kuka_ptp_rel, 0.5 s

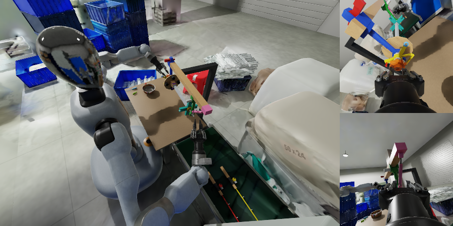R joints -60 12 -5 95 104 27 -63, 452 -245 668, 47 80 37, 88 -40 -26, 28. L joints -9 -17 42 -72 -39 -35 69, 557 317 620, 33 -79 -52, -75 11 -65, 28. Camera 75 -585 1304, 32 57 -76, 87 -49 0

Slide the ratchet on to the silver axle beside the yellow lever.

R: GRIP(28.2)
L: PTP_REL {A1 1.50, A2 0.14, A3 -1.78, A4 -1.61, A5 0.91, A6 1.18, A7 -0.79}
L: GRIP(0.0)
